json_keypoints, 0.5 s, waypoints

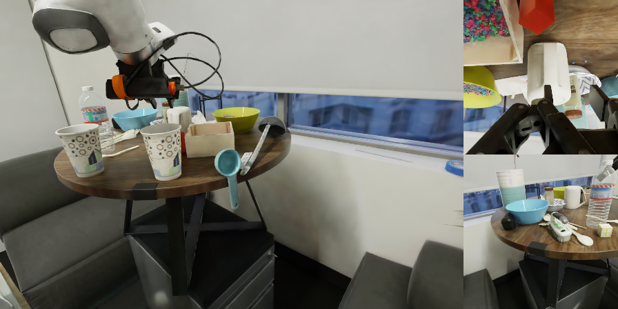R 505 -34 139, 56 40 -73, -58 81 1, 44. Camera 72 -587 246, 74 55 -37, 58 -81 -5
{"arm": {"points": [437.8, -82.2, 225.9, 523.2, -60.0, 138.5, 485.8, -7.6, 139.0]}}

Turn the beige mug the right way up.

{"arm": {"points": [481.2, -67.8, 215.4, 556.2, -55.3, 117.2, 520.1, -2.6, 117.1]}}
